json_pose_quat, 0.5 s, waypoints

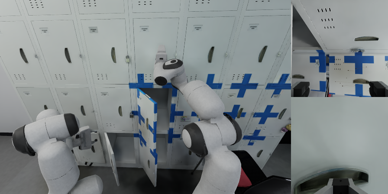R 648 -110 863, 94 -4 32, -32 2 95, 0. L 456 399 281, 52 -84 -14, 7 -12 99, 78. Camera -294 -50 1015, 89 5 -45, 5 -100 -1
{"right": {"position": [0.648, -0.110, 0.863], "rotation": [0.589, 0.420, 0.401, 0.561], "gripper": 0.000}, "left": {"position": [0.456, 0.399, 0.281], "rotation": [0.632, 0.725, 0.207, 0.180], "gripper": 0.078}}

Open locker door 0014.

{"right": {"position": [0.670, -0.107, 0.864], "rotation": [0.589, 0.421, 0.401, 0.561]}}
